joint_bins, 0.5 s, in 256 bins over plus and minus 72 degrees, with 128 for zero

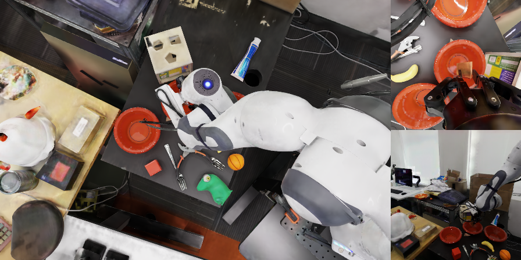R joints 3 57 0 -103 14 172 97, 660 26 99, 21 7 -98, 93 -34 18, 32. Camera 482 174 1144, 7 -8 -99, -75 -67 1

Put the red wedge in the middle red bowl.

127 140 130 137 127 131 127 1
